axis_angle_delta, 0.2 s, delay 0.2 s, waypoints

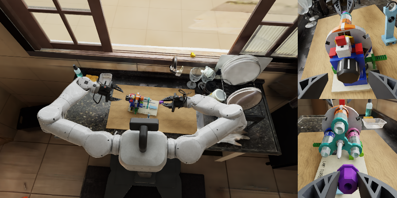R 383 -109 111, 12 94 -32, 99 -13 -1, 22. L 395 193 162, 3 -86 -52, -97 10 -22, 62. Camera -178 -25 1209, 47 2 -88, 6 -100 1

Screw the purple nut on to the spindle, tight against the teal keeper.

right position: -0.7 0.7 -0.2; rotation: 0.75 0.64 -0.15 8.1; gripper: 0.0
left position: 0.0 -0.1 -0.7; rotation: 0.01 0.99 0.11 0.1; gripper: 6.2
